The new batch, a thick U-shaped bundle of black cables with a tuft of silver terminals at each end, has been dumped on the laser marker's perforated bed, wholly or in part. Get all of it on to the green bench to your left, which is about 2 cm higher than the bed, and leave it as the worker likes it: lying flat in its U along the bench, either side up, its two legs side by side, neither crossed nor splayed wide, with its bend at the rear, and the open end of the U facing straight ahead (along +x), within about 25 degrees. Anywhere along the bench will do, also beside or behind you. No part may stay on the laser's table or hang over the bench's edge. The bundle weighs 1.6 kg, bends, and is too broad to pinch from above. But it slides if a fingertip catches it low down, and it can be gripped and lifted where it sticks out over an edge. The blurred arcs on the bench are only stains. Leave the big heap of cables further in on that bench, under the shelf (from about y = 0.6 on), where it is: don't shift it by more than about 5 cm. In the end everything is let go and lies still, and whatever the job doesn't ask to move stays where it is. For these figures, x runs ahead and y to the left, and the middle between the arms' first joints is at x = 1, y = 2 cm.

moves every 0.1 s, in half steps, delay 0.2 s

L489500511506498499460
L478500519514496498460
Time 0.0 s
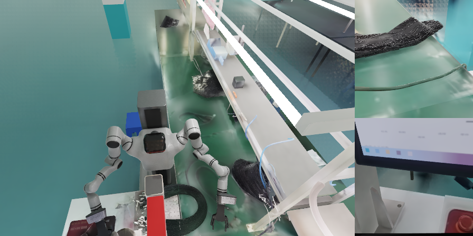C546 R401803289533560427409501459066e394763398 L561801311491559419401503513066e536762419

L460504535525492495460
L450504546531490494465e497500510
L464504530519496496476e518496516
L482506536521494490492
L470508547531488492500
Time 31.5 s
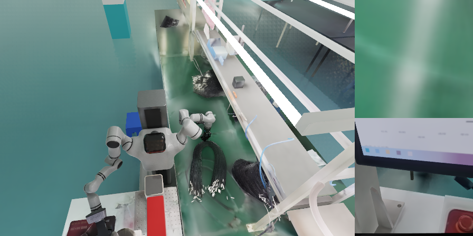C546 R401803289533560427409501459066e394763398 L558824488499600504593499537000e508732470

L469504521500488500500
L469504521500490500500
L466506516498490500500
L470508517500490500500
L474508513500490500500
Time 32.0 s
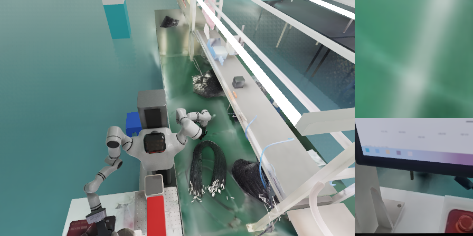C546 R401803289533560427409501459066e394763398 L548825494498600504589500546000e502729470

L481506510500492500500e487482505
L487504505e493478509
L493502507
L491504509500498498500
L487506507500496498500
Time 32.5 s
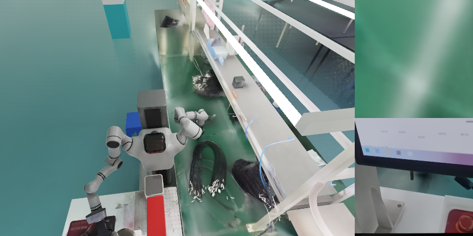C546 R401803289533560427409501459066e394763398 L543826496498600504585500552000e499727470

L487508505500494500500
L487508505e499484506
L492508503e501482508
L499500506
L504502502
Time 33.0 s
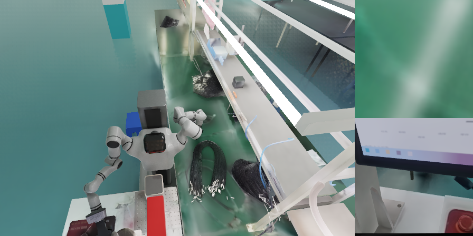C546 R401803289533560427409501459066e394763398 L540828497497600503584500554000e498726470

L502504500
L502506500
L500500500
L500500500
hold
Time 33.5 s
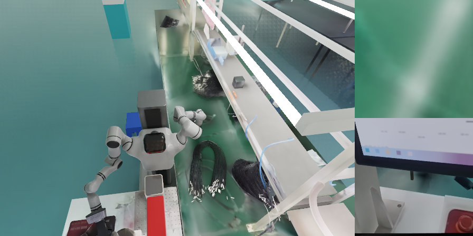C546 R401803289533560427409501459066e394763398 L539828499498600504584500555000e498725471

hold
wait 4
L502480498500502498500
L504462498500504496500
L509436489501508492500
L517420476501510490500
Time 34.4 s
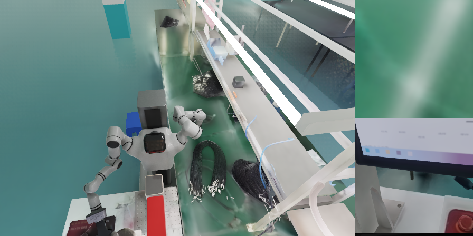C546 R401803289533560427409501459066e394763398 L540826498499600504585499553000e497723471

L527428457501510490500e472452501
L535442444503512490500e481458504
L539456444503512490500
L534468450501510492500
L527478457501508494500
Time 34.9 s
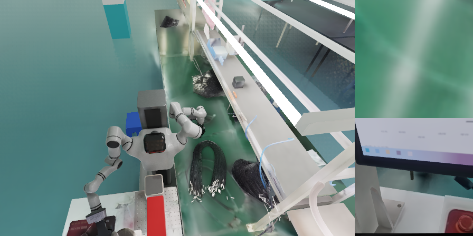C546 R401803289533560427409501459066e394763398 L548810487508600504589491545000e491715471

L532480455501508494500
L534482450503510494500e513484510
L534486454503510494500e515484512
L531490457501510494500
L529494461501508494500
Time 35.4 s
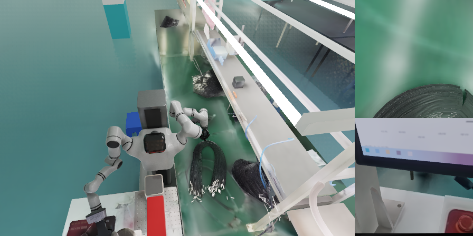C546 R401803289533560427409501459066e394763398 L556804474514599504591485538000e492713472

L525496463501506494500
L519498472500506496500
L515500476
L513500479
L510500483500504498500
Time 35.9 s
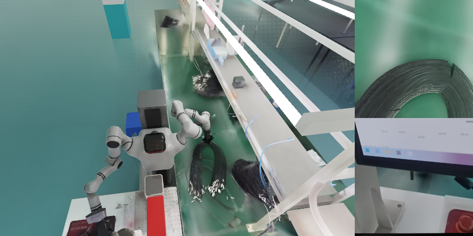C546 R401803289533560427409501459066e394763398 L562803466519598503592481534000e495713473

L510500487
L510500487e513494506
L510500487e515494508
L511500489
L507502491
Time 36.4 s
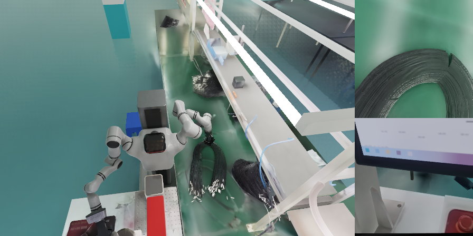C546 R401803289533560427409501459066e394763398 L564803462520598503592480533000e497714474

L503500494
hold
hold
hold
L500500500500502498540
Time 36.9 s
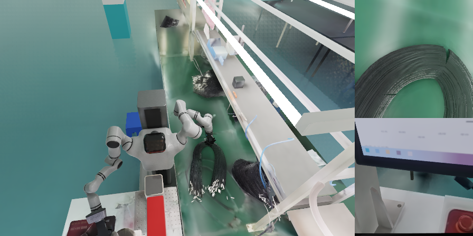C546 R401803289533560427409501459066e394763398 L566803461520598503593480532000e499714475

L500500500500502498540
L498500500500498500540
L500500502500500500538
L500500500502502500525
L500500500500500500513
hold
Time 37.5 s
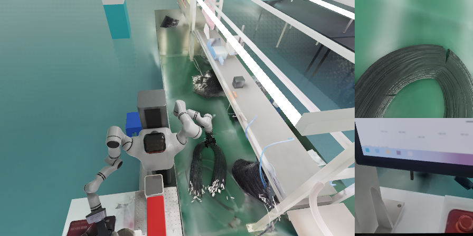C546 R401803289533560427409501459066e394763398 L566803461521598503593479531057e499714475

hold
hold
hold
hold
hold
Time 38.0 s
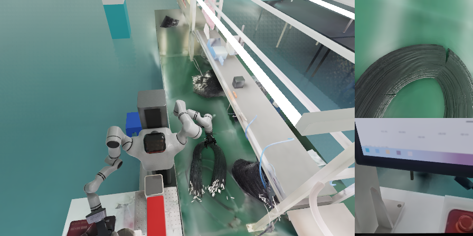C546 R401803289533560427409501459066e394763398 L566803461520598503593480531065e499714475

hold
hold
hold
hold
hold
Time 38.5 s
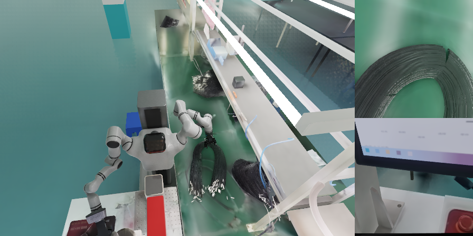C546 R401803289533560427409501459066e394763398 L566803461520598503593480531065e499714475

hold
hold
hold
hold
hold
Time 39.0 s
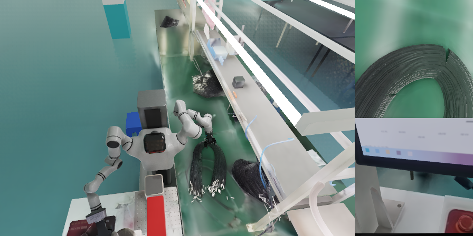C546 R401803289533560427409501459066e394763398 L566803461520598503593480531065e499714475

done
